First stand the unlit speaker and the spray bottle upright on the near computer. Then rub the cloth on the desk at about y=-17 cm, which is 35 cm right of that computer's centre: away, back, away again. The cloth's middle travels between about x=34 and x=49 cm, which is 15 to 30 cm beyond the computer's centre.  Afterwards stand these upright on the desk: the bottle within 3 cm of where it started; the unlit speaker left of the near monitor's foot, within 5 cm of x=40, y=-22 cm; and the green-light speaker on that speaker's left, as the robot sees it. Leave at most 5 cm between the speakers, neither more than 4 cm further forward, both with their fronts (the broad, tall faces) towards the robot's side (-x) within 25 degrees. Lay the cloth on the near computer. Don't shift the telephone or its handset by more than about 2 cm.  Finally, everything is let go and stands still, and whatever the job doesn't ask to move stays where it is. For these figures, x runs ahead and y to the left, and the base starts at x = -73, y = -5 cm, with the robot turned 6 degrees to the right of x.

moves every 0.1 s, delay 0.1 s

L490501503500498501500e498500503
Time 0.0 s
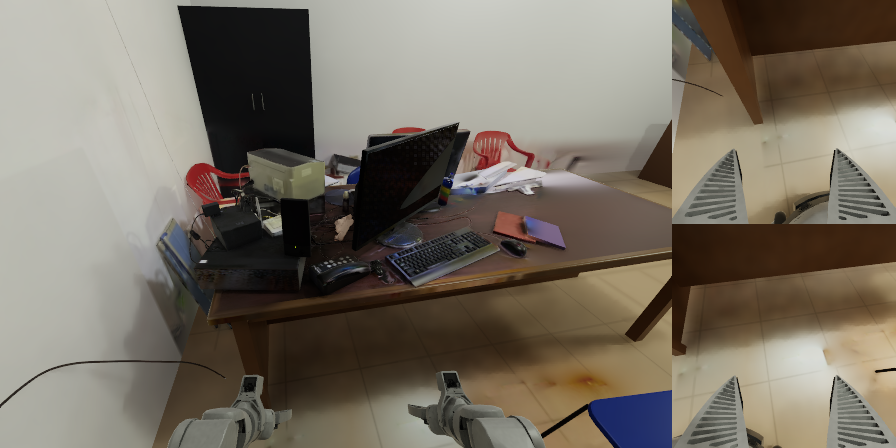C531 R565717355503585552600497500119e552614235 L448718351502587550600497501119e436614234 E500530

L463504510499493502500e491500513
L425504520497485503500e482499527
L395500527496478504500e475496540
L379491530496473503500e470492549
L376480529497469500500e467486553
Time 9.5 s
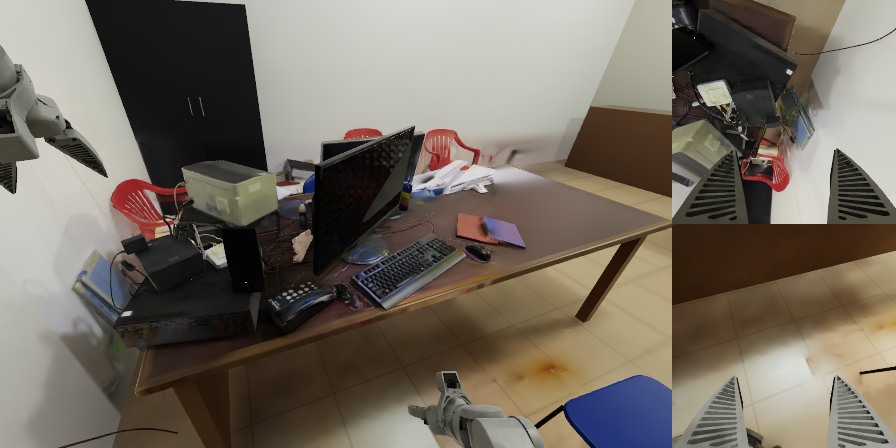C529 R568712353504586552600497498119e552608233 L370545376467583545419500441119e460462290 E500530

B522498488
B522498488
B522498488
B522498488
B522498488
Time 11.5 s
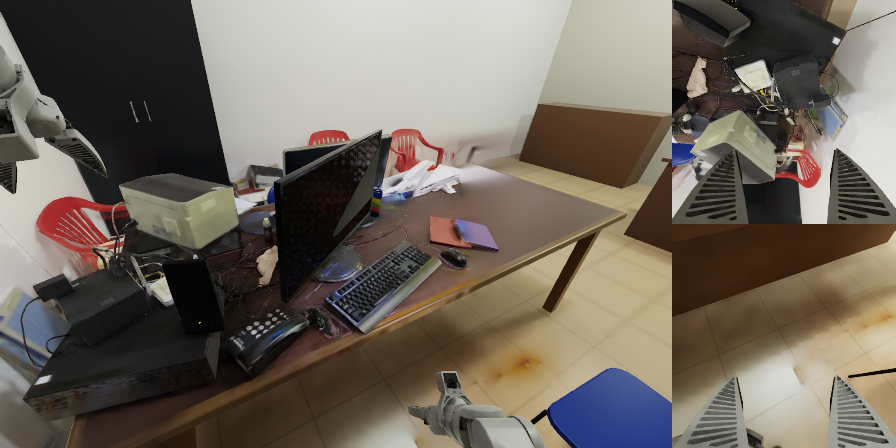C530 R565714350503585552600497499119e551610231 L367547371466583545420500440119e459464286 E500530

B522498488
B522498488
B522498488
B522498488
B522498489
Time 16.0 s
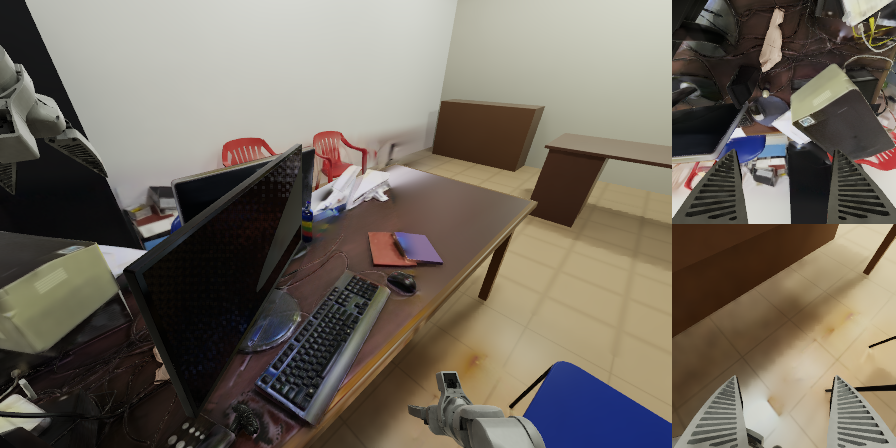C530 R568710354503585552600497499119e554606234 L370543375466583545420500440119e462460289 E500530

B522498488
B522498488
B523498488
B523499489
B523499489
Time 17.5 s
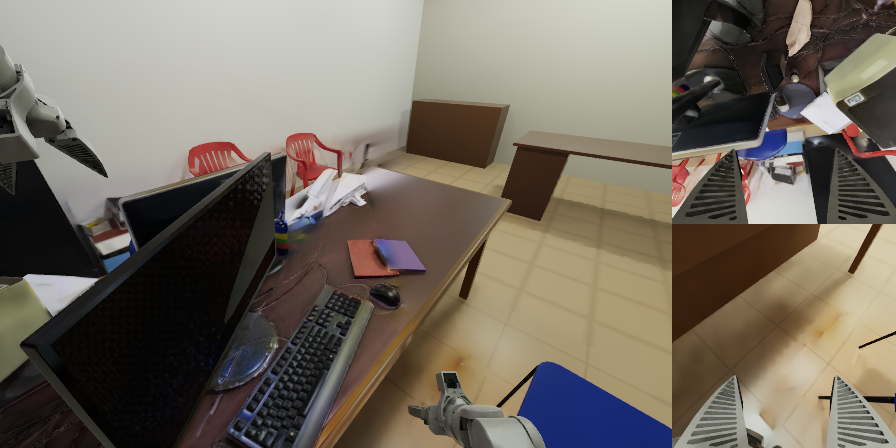C530 R574715351503585552600497499119e561611231 L376549371466583544420500440119e468465286 E500530

B523498488
B523498488
B518499492
B513499495
B508500498
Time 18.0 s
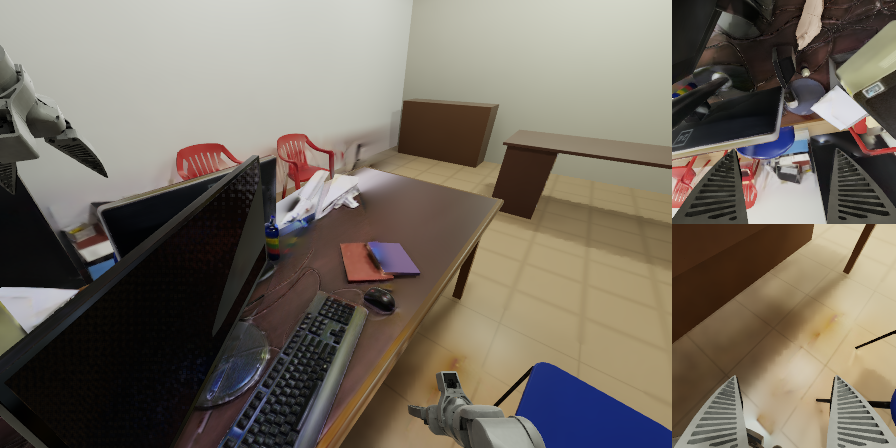C530 R568716351503585552600497499119e554612231 L370550372466583545420500440119e461466287 E500530

hold
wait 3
L500502501e499500501
L499508505499499500500e496503504
L498518511497498500500e492506510
L497527515496497500500e487510516
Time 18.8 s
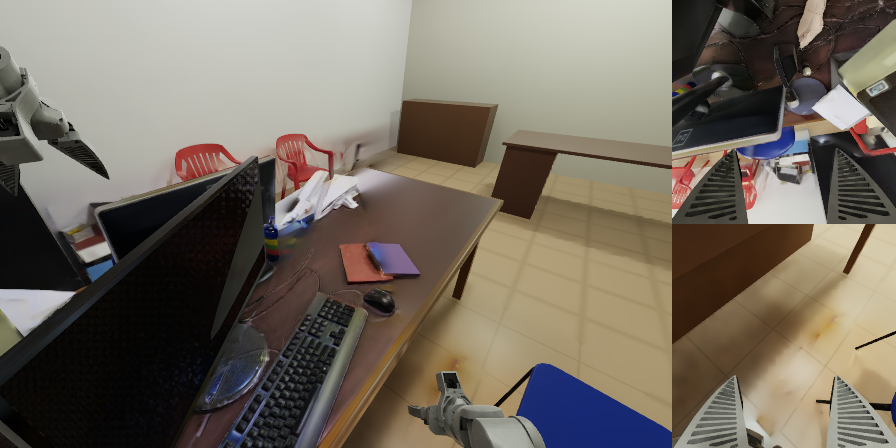C530 R568716351503585552600497499119e554612231 L369551373466583543421499439119e460467288 E500530

L498536516494496500500e485513519
L498542516493495500500e482517522
L500549515493494499500e479521524
L501553511492493497500e477524525
L502555508491492497500e475527525
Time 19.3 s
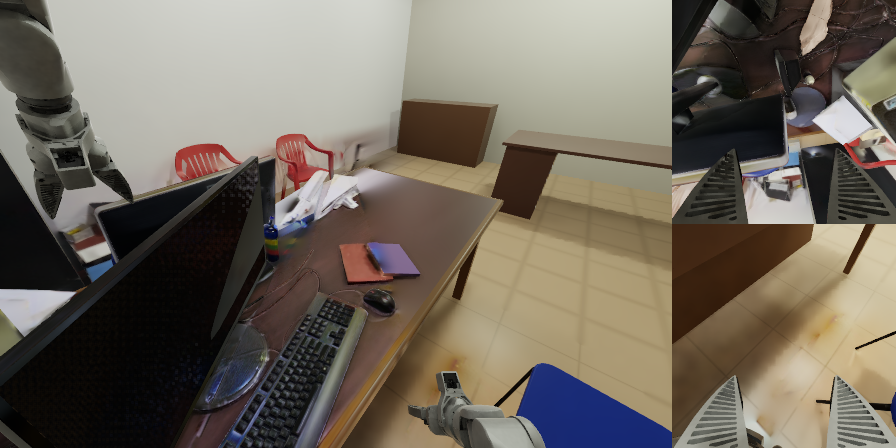C530 R568716351503585552600497499119e554612231 L369570381463587532426493433119e452475297 E500530

L504556501490491496500e474529524
L504555495491490495500e475531522
L503552489491489495500e476531519
L504547485490489495500e476531516
L503542483490489495500e476531514
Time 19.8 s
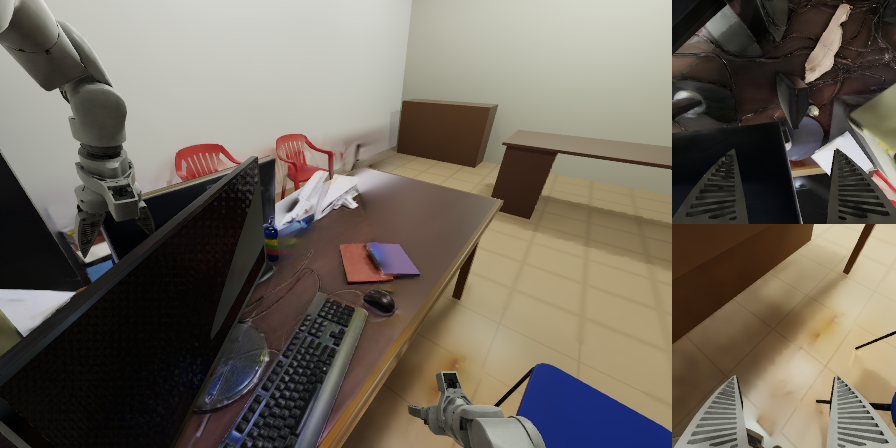C530 R568716351503585552600497499119e554612231 L373596381466593511437486423119e441489308 E500530

L502536480491490495500e479529511
L501530480492491495500e483525508
L501523482494493496500e486520505
L500517485495495497500e490514503
L501510491497497498500e494509502
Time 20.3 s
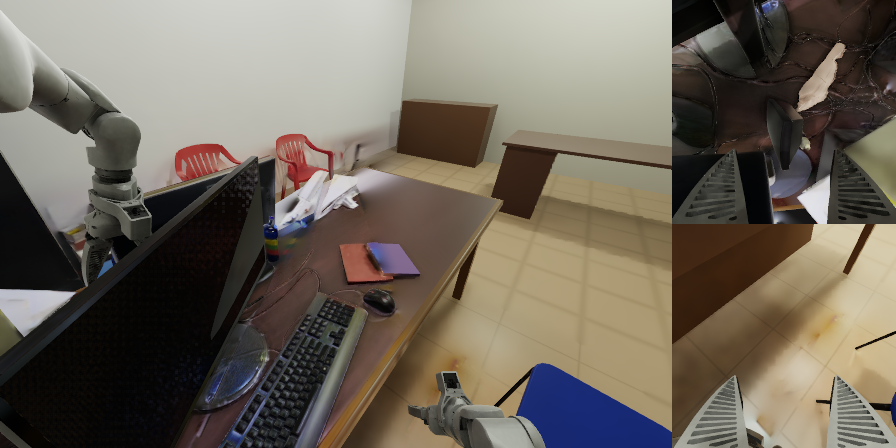C530 R568716351503585552600497499119e554612231 L374610373473596494448480417119e432500313 E500530

L499505496e497505501
L500502499
hold
hold
hold
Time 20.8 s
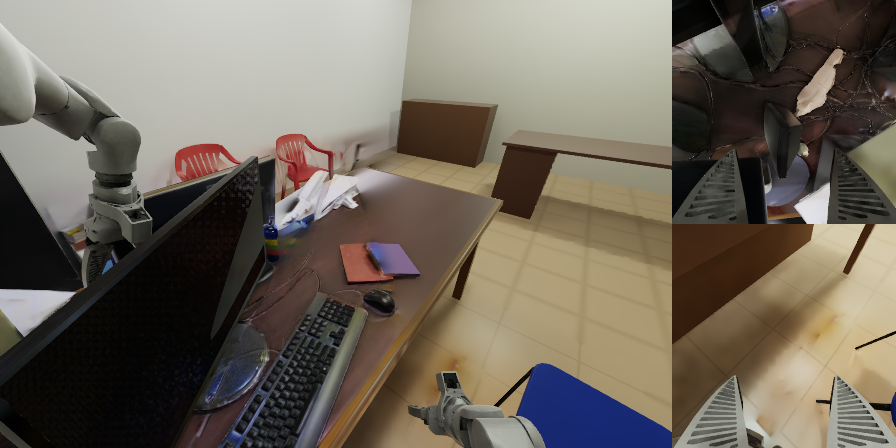C530 R568716351503585552600497499119e554612231 L374612371474596492450479416119e431503313 E500530

hold
L498506498500500500494
L496511498500500500494
L495514498500500500492
L494515498e507513506
L495510499e509512506
L501510502500502501500
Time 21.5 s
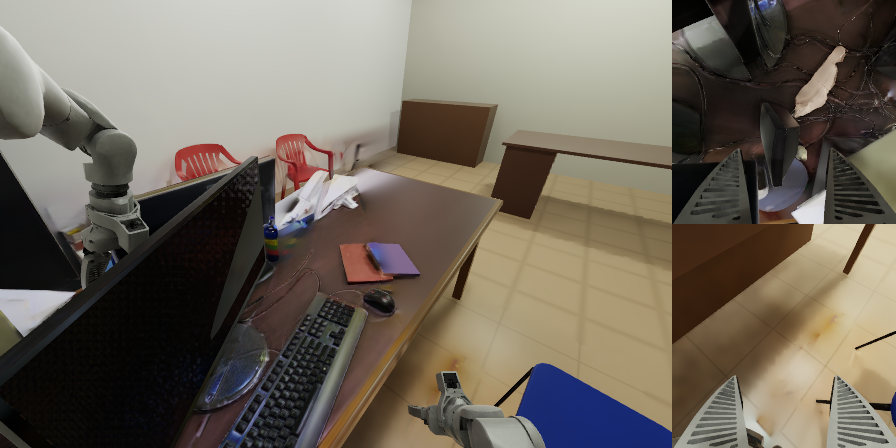C530 R568716351503585552600497499119e554612231 L371617370475596491451479416108e431506314 E500530

L499512501
L496514498500501500500
L495515498
L495510499
L495510499500501501500
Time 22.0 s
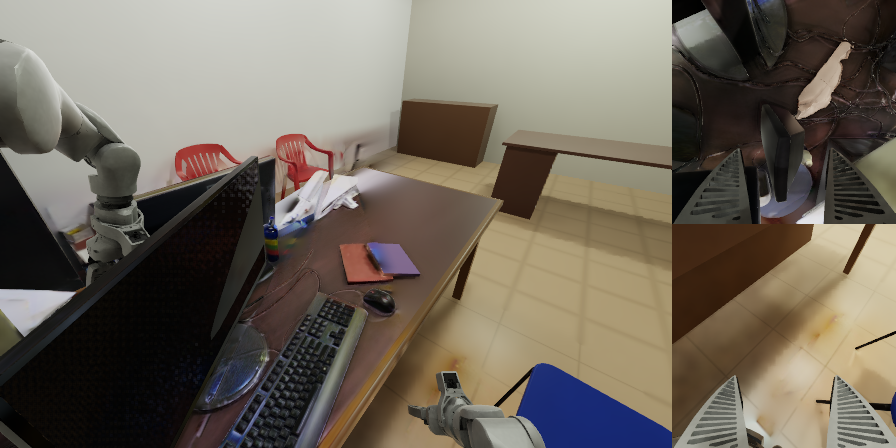C530 R568716351503585552600497499119e554612231 L371623370474596492449479417108e432510316 E500530

L495512499e503511503
L495514498e502513503
L500514499
L499511500
L497509500500501500500
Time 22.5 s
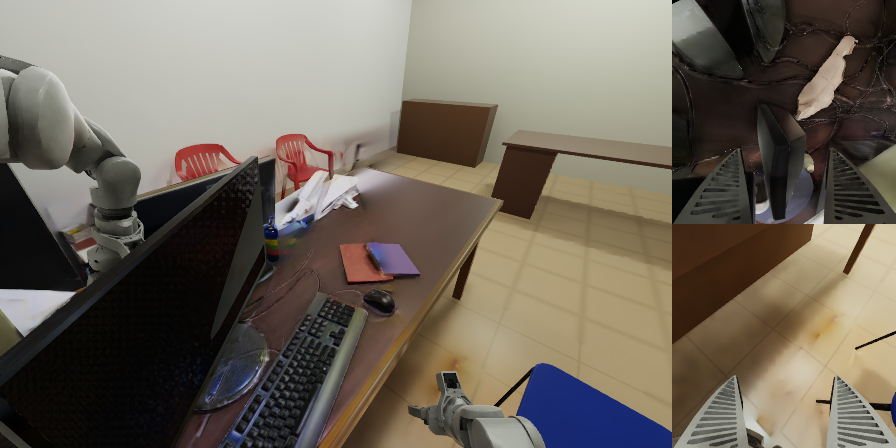C530 R568716351503585552600497499119e554612231 L369629369474596492448479417108e432515317 E500530

L495509500
L496509499
L498508499
L498507499
L498507500
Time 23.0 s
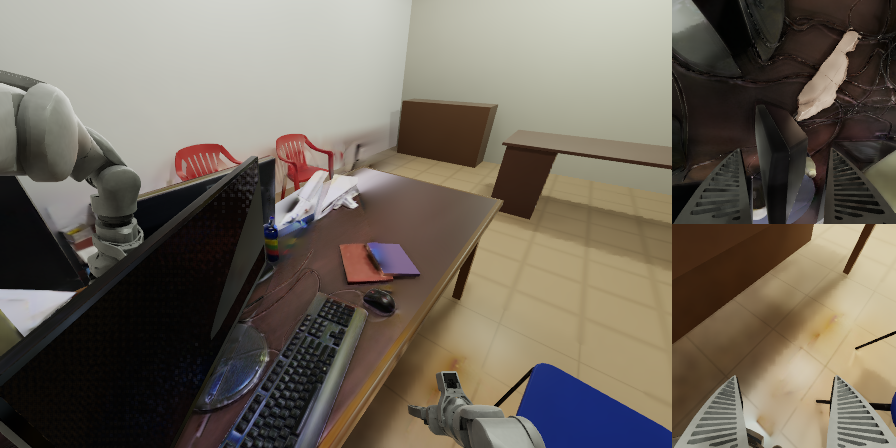C530 R568716351503585552600497499119e554612231 L368633369474596492448479417108e431518318 E500530

L497506500500501500500
L498505501
L499505500
L500504500
L500502500501501500494
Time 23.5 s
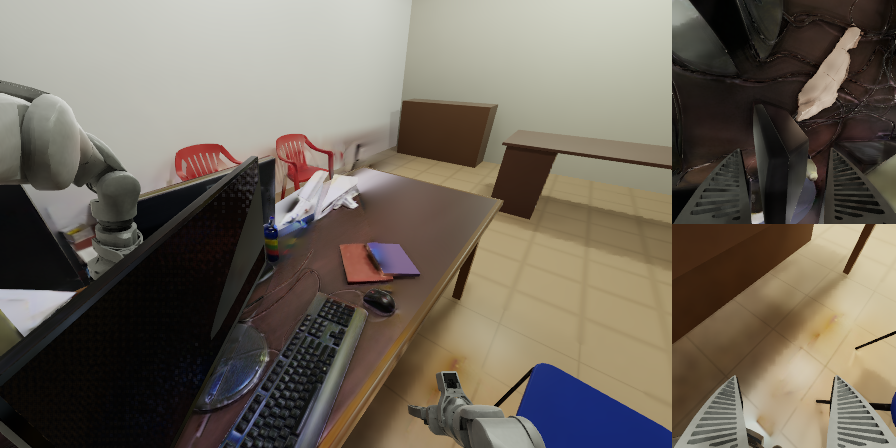C530 R568716351503585552600497499119e554612231 L367635369474596492447479418108e431520318 E500530

L500501501501501500494
L499499502500500501488
L499498502500500501488
L501500501500500500488
L500500501501500500488
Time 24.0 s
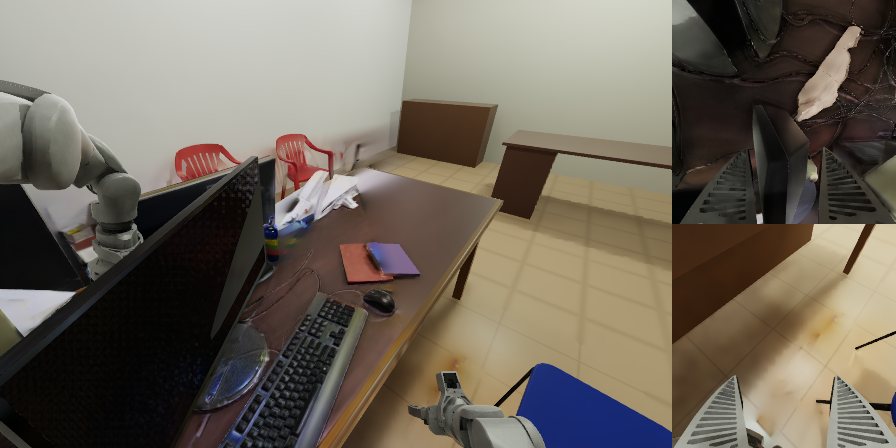C530 R568716351503585552600497499119e554612231 L367636368474596492447478418089e431520318 E500530

L500499502501500500488
L499499500500500500488
L499499500500500500488
L501501498499500500488
L501501498499500500488
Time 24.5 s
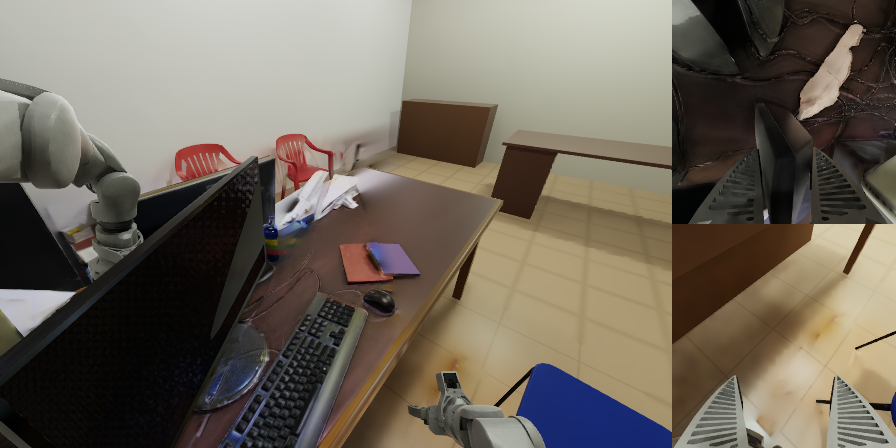C530 R568716351503585552600497499119e554612231 L367635369474596493447479418066e431520318 E500530

L500501498500500500494
L500501498500500500494
L501494499500500500494
L501489499500500500504
L499487501
